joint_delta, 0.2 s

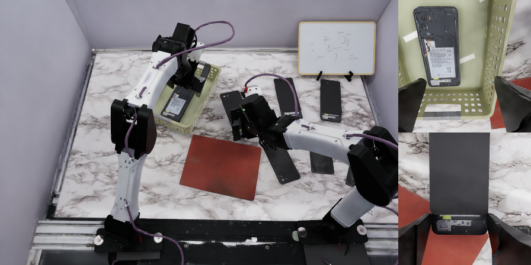R joints 39 94 55 -7 17 19, 335 -74 84, 68 19 -71, 24 -97 -3, 76. L joints -21 132 129 -63 4 3, 476 121 129, 35 -19 -92, -42 -91 3, 92. Camera -155 76 940, 49 0 -87, -3 -100 -2

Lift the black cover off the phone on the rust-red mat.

R585490508409622640486 L454439426521458430501
